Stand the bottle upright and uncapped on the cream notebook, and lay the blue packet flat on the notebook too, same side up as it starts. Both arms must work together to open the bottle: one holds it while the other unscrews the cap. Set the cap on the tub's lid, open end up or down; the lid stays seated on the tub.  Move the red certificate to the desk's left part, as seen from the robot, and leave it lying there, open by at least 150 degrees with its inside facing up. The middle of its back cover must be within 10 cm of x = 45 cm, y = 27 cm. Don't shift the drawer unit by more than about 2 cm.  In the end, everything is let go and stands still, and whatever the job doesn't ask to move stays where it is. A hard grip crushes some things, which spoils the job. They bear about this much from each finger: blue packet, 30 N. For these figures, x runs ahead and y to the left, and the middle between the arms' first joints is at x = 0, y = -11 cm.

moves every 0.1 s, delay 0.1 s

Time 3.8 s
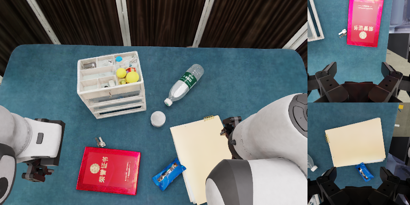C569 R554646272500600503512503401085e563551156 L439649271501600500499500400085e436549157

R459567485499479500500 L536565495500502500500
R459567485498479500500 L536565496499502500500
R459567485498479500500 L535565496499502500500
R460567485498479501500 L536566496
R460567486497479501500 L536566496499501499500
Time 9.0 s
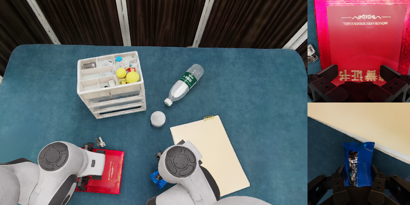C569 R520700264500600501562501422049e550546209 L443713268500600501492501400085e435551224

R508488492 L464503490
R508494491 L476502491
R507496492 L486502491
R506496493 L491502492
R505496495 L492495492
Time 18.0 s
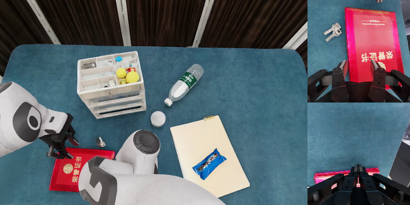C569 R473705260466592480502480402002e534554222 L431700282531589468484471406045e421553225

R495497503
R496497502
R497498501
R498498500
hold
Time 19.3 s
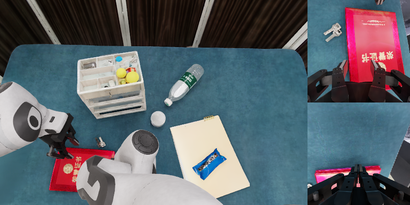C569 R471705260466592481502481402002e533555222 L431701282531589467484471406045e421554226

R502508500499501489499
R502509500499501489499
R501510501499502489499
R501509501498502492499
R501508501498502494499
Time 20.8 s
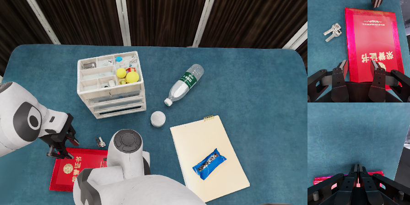C569 R472708260479596480498480402002e529556222 L431700282531589467484471406045e420554226

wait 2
R498499500 L499502500
R495499499 L499504500
R491499499 L499506500
R489499499 L500508500
R490502499 L500511500
R492505500 L500513501
R495509500 L499515502
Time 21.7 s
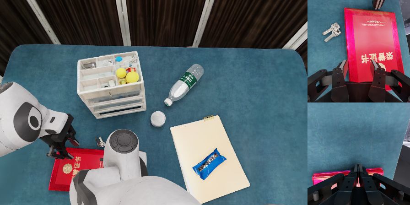C569 R469708260478596480499480402002e529557222 L431701281531589466483470406045e420554226

R497512501 L499515503
R498512501 L498516504
R498512502 L498515505
R498512502 L498513505
R498512502 L497511505
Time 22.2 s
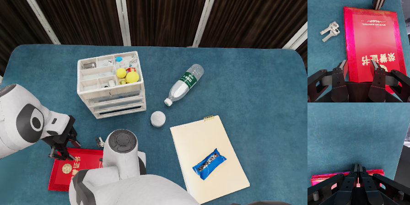C569 R469709260479596480499479402002e528557223 L432704281531589466483470406045e419555228

R498512502 L497509504
R498512502 L497508504
R498512502 L498507504
R498512502 L498507504
R498512502 L498507503
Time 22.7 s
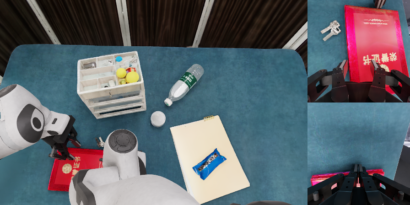C569 R469709260479596480499479402002e528557223 L431705281531589467483471406045e418556229

R498512502 L499505502
R498512502 L500503501
R498512502
R498512502
R498512502
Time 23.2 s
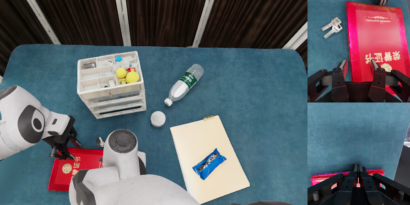C569 R469709260479596480499479402002e528557223 L431707282531589467484471406045e418557230

R498512502
R498512502
R498512502
R498512502
R498512502 L499499495
R498512502 L499499491
R498512502 L499499486
R498512502 L499499482
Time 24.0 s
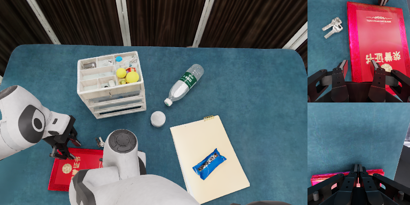C569 R469709260479596480499479402002e528557223 L431707282531589467484471406045e418557230

R498512502 L499498484
R498512502 L499497488
R498512502 L499496489
R498512502 L500495489500501500500
R498512501 L500492489498502500500
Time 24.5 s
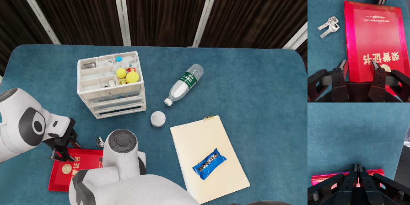C569 R469709260479596480499479402002e528557223 L431707280531589467484471406045e418556229

R498512501 L500488488497502500500
R498512501 L500484488496502500500
R498512501 L500480487495503500500
R498512501 L500474486492503500500
R499512501 L500469485490504500500
R499512501 L501466484489504500500
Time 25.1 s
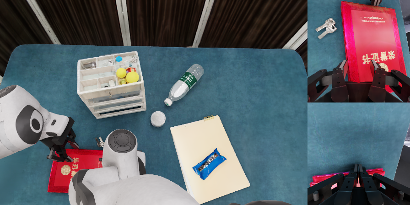C569 R468709260479596480499479402002e528557223 L430703279529588464483467407045e419555227

R500512501 L502465483489504500500
R500512501 L502471484490503500500
R500512501 L502476485491503500500
R500512501 L502484486494502500500
R500512501 L502489488495502499500
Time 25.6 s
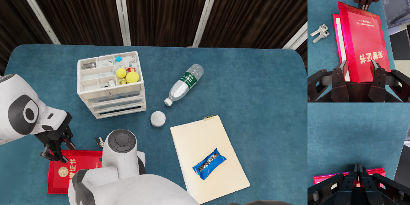C569 R468709260479596480499479402002e528557223 L430694277527585454480459411045e422553224

R500512501 L503489497495501499500
R500512501 L503486506495502499500
R500512501 L504488508495501499500
R500512501 L504492509496501499500
R500512501 L504506508496501499500
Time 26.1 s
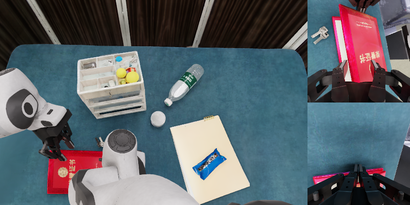C569 R468709260479596480499479402002e528557223 L430690279526584452479456412045e422553225

R500512501 L503519508496501498500
R500512501 L503524507496501498500
R500512501 L503526507496501498500
R500512501 L502520507497500498500
R500512501 L502512506
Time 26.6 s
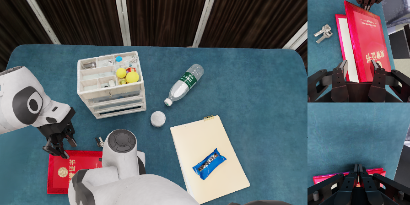C569 R468709260479596480499479402002e528557223 L430696281526582449478453414045e419556230

R500512501 L501506505
R500512501 L501502503
R500512501 L501500502
R500512501
R500512501
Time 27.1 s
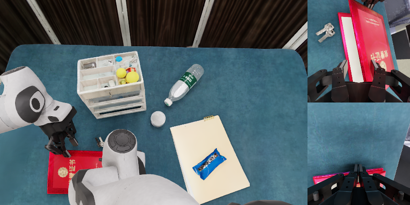C569 R468709260479596480499479402002e528557223 L430698282527581448478453414045e418558232

R500512501
R500512501
R500512501
R500512501
R500512501
R500512501
R500512501
R500512501 L499499495
R500512501 L497500490499500500500
R500512501 L495501482498499500500
R500512501 L492502476
R500512501 L491502474497499500500
R500512501 L491500476
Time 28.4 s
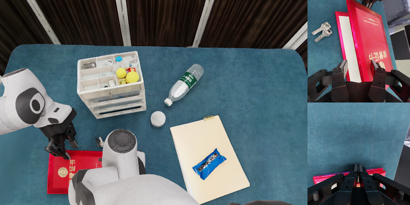C569 R468709260479596480499479402002e528557223 L430699278528580446479451416045e418558233

R500512501 L493488478496501501500
R500512501 L494476478493503501500
R500512501 L495467478490502503500
R500512501 L496462479489500505500
R500512501 L498462478489497509500
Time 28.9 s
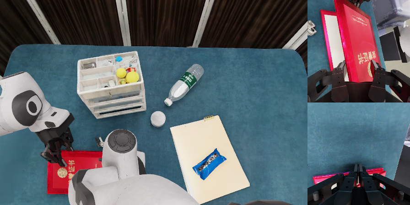C569 R468709260479596480499479402002e528557223 L429695272527575439478444420045e418557231

R500512501 L500464477489494512500
R500512501 L501469478490492514460
R500512501 L502473479490490514460
R501506500501500502499 L501484486494493511460
R502500500501499505499 L500494492496496507468
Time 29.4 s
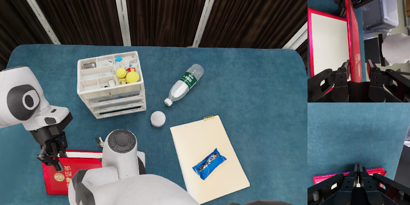C569 R468709260479596480499479402002e528557223 L429685267524569432493431428027e421555227

R500494506501498510499 L500501497499498504478
R500489512502497514499 L500505500499499502487
R497487527502497518499 L500505500499500501494
R494485539503498522499 L500506501499500500495
R487488539502498522499 L500505501499500501495
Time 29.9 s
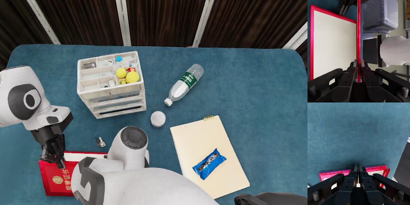C569 R467707263467592479502479402002e531558226 L430684267523569431498430429005e422554227

R480493534500497522499 L499504500
R477499523499497518499 L499501499
R476502515498497516499 L499499499501500500495
R481503508498497513499 L499494498
R487501504499497511499 L499490497502500500495
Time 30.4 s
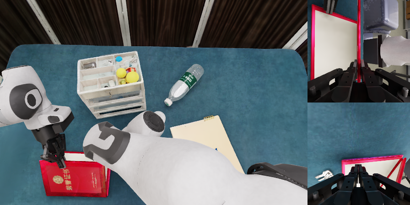C569 R462706273448582477509479403002e535561234 L430685267522568431498429429005e422554227

R492496502499497508499 L499479495504500500495
R495491501498497506499 L499468493505500500495
R496488500497496504499 L500456491507500499495
R497486499497495504499 L501449489508500499495
R499484500496495503499 L502445488510500498495
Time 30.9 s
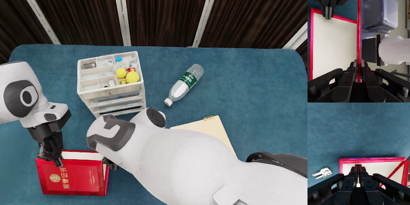C569 R460706273444578473513476404002e535563237 L429679268521571433499431428005e424552223

R501483499495495502499 L502444487510500498495
R502482499494496501499 L502445488510500497495
R503482498494496500499 L502446490510500497495
R503482497494496500499 L502449492510500497495
R503481497494495500499 L502452495510500497495
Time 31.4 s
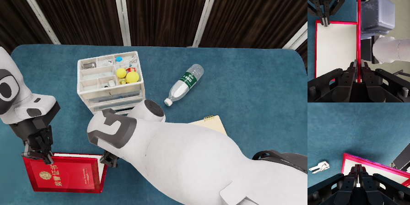C569 R459702273445575465519470406002e536563238 L429660268521577440499438421005e432546208

R503480497494495501499 L502455498510500497495
R503479498494496501499 L502456501510500497495
R504481499495497501499 L502463502509501496495
R504482499496497501499 L502470502508501496495
R504485500 L502481499505500496495
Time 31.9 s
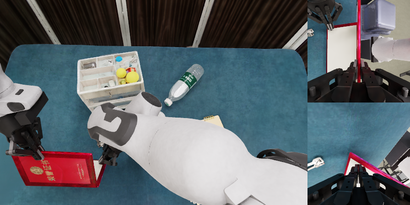C569 R459699272446572456524463410002e537563238 L429644270520583448499448415005e438544197

R503487500 L502489497503500496495
R503489500 L502494496502500496495
R503490500 L502496496502500496495
R503490500 L502496496502500496495
R503491500 L502496496502500496495
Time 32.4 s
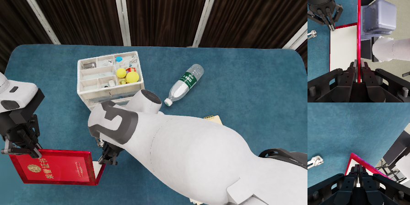C569 R459697272447571454525462411002e537562238 L429642271521584450499449414005e439544195

R502492500 L502496496501500497495
R502495499 L501497496
R501498498 L501499496
R501501496 L501501497
R501502496 L501502498
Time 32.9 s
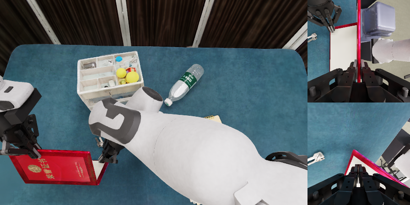C569 R460695272446571454525462411002e538561237 L429641270523584451497450414005e440543194

R501502497 L500502499
hold
hold
R500500502
R499500502
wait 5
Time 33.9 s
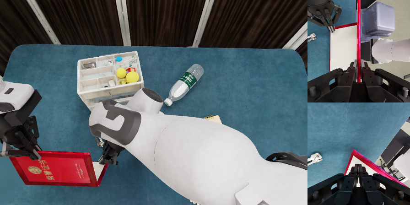C569 R460695272447571454525462411002e538561237 L430641269523584450497450414005e440543193

hold
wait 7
R506498501 L498500500502501500495
R511496501 L495499500504501500495
R529489504501500499499 L488498500508503500495
R546481506502499499499 L482496498512504500495
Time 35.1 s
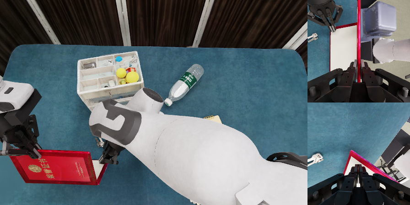C569 R461695272447571455525462411002e539561236 L429641270523585452497451413005e440543193

R563476511506495496514 L466497497520506499495
R573472514509491494510 L454499495527507499495
R580470518513486491521 L443507494532508498495
R583470519516483488513 L439514492534509497495
R581471519517482487526 L439526492535510495495
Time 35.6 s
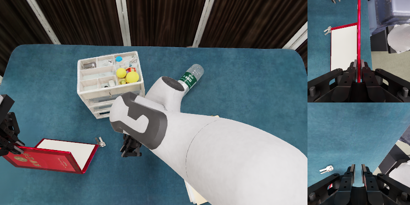C569 R486689281459582460530471409023e546554228 L411643273522595478488481403005e443544184

R577473518517482488517 L440536493535510494495
R571478520516483488528 L442547493534509493495
R566483524516484489522 L444555494534509493495
R560489532516484489522 L451558494531507493495
R556493539516484489513 L457560494528505494495
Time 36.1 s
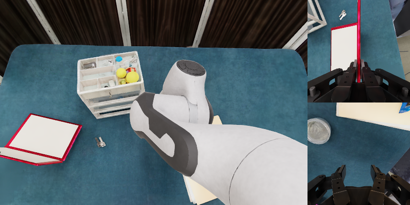C569 R510681290479594473543484411054e551549219 L390656272529595515478522405005e440544179

R551498547515484489510 L471553497519503496495
R547501554515485489500 L483545500512502497495
R541504564515485489509 L493535504506502499495
R537509572514485489500 L499527507503502500495
R532514578513485489508 L500519507
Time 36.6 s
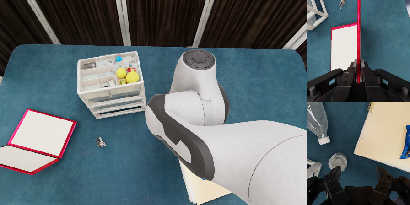C569 R527679308497600492557495418070e553549220 L381674269534588533478542412005e429543188

R529519582512486489500 L500514506
R526522584511487489507 L499511505
R524523584511487489500 L499510504
R522521577510488490508 L499508504
R520519571509489491500 L499506504
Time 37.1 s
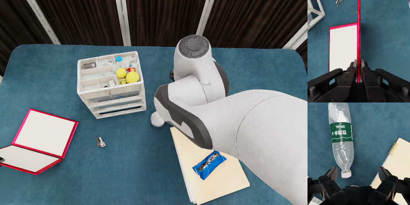C569 R537683335510599511570501428081e552556233 L381678269534588533477542412005e427544192

R515515555506492493500 L499504504
R512511542504494494500 L499504504
R508507527502496495500 L499504504
R506504517501497496500 L499504504
R505502511501498497500 L499504503
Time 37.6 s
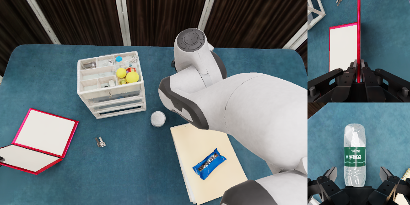C569 R541687350515597519575502434084e551563243 L381679270534588534477543413005e426544193

R505502509500498497500 L500504502
R506502508500499497500 L500504501
R506502507 L500504501
R505503506 L500504501
R503502503 L500504501
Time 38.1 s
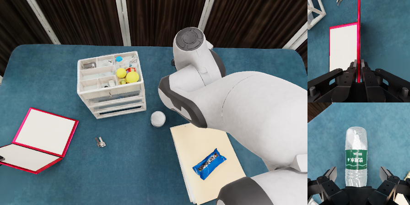C569 R541687352516597520576501434084e550564244 L381679270534588535477543413005e426544193

R502501501 L500503500
L501503500
L501503499
R500499498 L501503499
R500499498 L501503499
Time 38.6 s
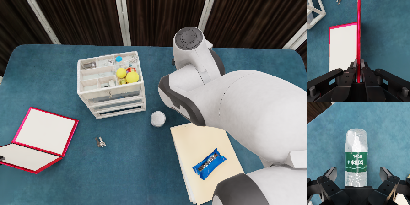C569 R542688353517597520576500435084e550565245 L380679270534588535477543413005e426544194

L501503499
L501503499
L501503499
R499505500 L501503499499500499535
R497511500 L501503499499500499535
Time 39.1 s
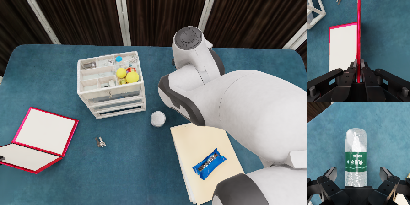C569 R542688353517597519576500435084e549565245 L380679270534588535477543413006e426544194

R495522501 L499498498499500499535
R494531502 L496490497500500500526
R494538504 L490475494501500500524
R495542506502502501500 L487463489501500500515
R497540507503502501500 L496459498498499502513
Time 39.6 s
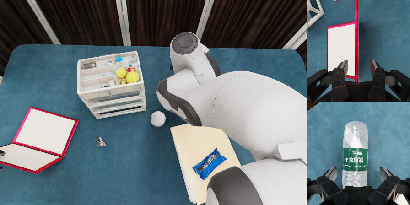C569 R541696352518597517577498436084e548568247 L379680270534588533476542413046e425544195

R498536508503503501500 L507459508494498503507
R498527508503502501500 L521464522491498505512
R498520508503502501500 L530470531488498507507
R498511508503502501500 L532475535487497508512
R498506507503502501500 L529479536486496510508
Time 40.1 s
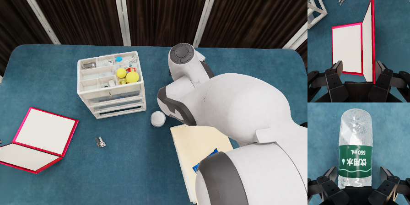C569 R541707352518597517577497436084e547574253 L384670279528593524473532409065e430543192

R497503506503502502500 L522490530486496510512
R497502505503502502500 L514501523486496511506
R497502505503503502460 L504521513487495510508
R498503503502502501460 L497537505487495510500
R499503502502502501460 L493547499488495509507
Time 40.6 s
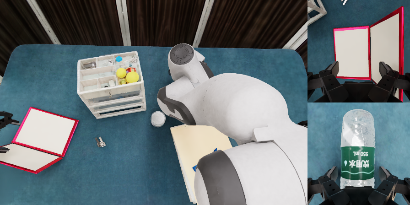C569 R540707353517597519576499435071e547574253 L393673288517598510471514405081e430544199

R500502501501501500460 L492550497488496509500
R500501501501500500460 L492548496491496508500
R501502500500500500460 L492544497493496506500
R501502499500500500460 L492540496496497505500
R501502499500500500460 L491537496497497504500
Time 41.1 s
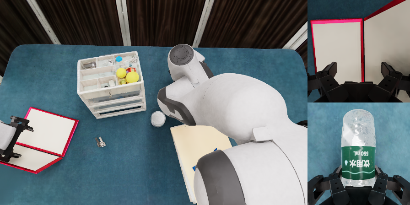C569 R540707354517597519575500434056e547575253 L392691286511599499472502404084e424548212

R501499500 L491535495499497503500
R501496500 L492534495499497502500
R501488499 L492526496500497502500
R501480499 L492519497500497502500
R501467499 L492512499
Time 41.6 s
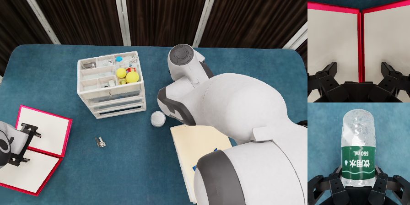C569 R540707354517597520575500434056e547574253 L392707284509600497472500404084e418553223

R501453499 L492508501
R501440499 L492506502
R501431497 L492505502
R500436494 L493502502
R499444492 L493501502
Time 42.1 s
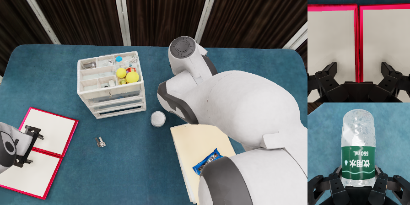C569 R540697356518596521574501433056e547571250 L391711284509600497472500404084e416555227

R498460489497498501490 L493487502
R498473488497498501490 L493472502
R498482487497498502490 L493453502
R498485487496498502490 L493434500
R498484488497498502490 L494421497
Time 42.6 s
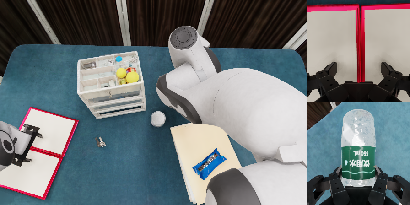C569 R541689356519596521574501433056e548566246 L391706286509600498472500404084e418553223

R498483490497498502490 L495414494
R499483492498498501490 L495426491499497502500
R500485493 L495440488499497502500
R501491495 L495461487499497502500
R501497497 L494476486498497502500
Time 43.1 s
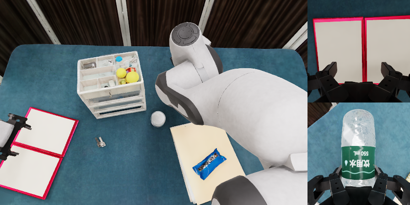C569 R540685354517597520575500434056e549564244 L391686288510600499472502404084e425547210

R501503499 L495486486498497502500
R500505501 L495489486497497502500
R500505502 L495489487498497502500
R499503504 L495489487498497502500
R499502505 L495489489498497502500
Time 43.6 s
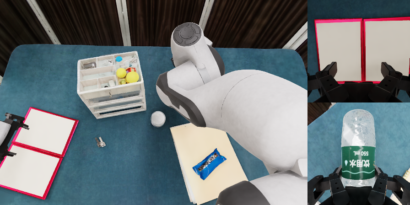C569 R540684352517597519575499434056e550563243 L391684287510600499472501404084e426546207

R499502505 L498490492
R499502505 L500493495
R499502505 L502497499
R499501505 L502500500
R499501505 L501503501
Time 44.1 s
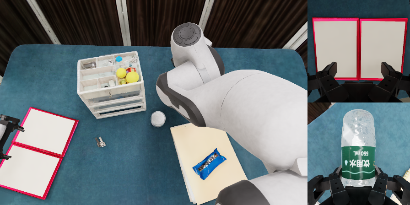C569 R540685352517597519575499434056e550563243 L390680284508600498475500403084e428545204

R499500504 L500503501
R499500502 L499503502
L499502502
L499502502
L499502502
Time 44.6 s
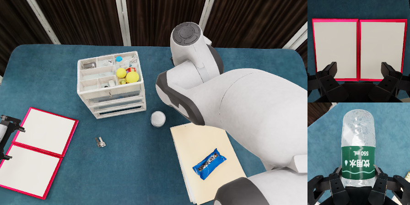C569 R540685354517597519575500434056e549564244 L390681284508600497474499403084e428545204

L499502502
L499502502
L498502502
L498501503
L498500503
L498500503
L499500502
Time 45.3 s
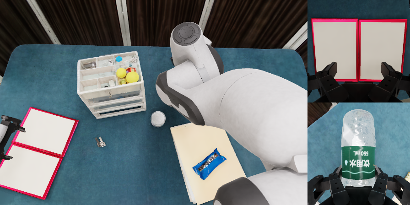C569 R540685354517597519575500434056e550564244 L390681284508600497475499403084e428545204

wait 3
R501499497498501502490 L504497500501502501500
R501499496497502503490 L509493500501504501500
R502498490492504508490 L524484500501508501495
R503497485487505511490 L538475499502511502495
R505494479482506516490 L554463496502516503491
